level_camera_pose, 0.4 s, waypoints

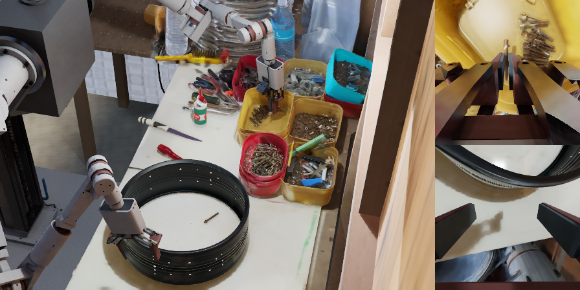R -186 1415 1100, 26 97 -6, 93 -26 -24, 78. L 180 1463 1733, 12 99 3, -67 6 74, 5. Camera 1559, 0 68 73, 100 0 0
R453854525526597494593474476078 L545866683512599503433506574005

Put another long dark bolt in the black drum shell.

R453854525526596494593474475078 L544859680512599502433506574002
